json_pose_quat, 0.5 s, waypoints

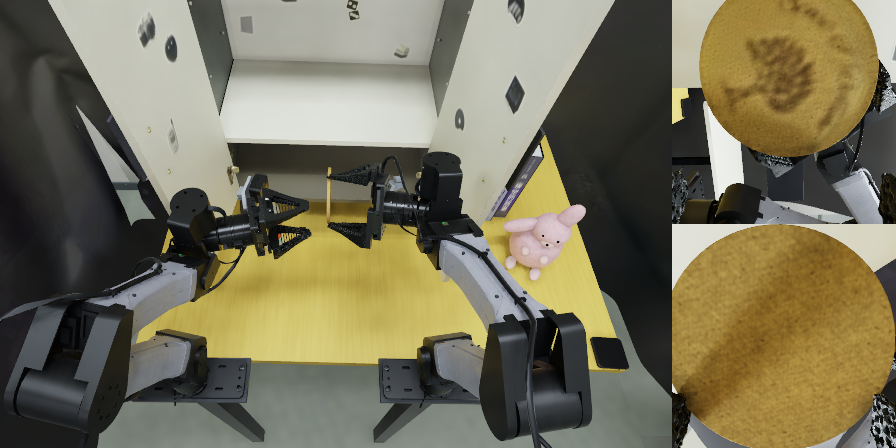R 249 -33 443, 22 97 -14, -56 0 -83, 89. L 222 23 422, 21 -98 0, -5 -1 100, 94. Camera -179 -22 1033, 54 -2 -84, 0 -100 2
{"right": {"position": [0.249, -0.033, 0.443], "rotation": [0.645, -0.697, 0.292, 0.115], "gripper": 0.089}, "left": {"position": [0.222, 0.023, 0.422], "rotation": [0.700, 0.706, 0.058, 0.093], "gripper": 0.094}}

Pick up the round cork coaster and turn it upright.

{"right": {"position": [0.249, -0.034, 0.454], "rotation": [0.658, -0.697, 0.267, 0.095], "gripper": 0.086}, "left": {"position": [0.224, 0.022, 0.428], "rotation": [0.701, 0.704, 0.051, 0.106]}}
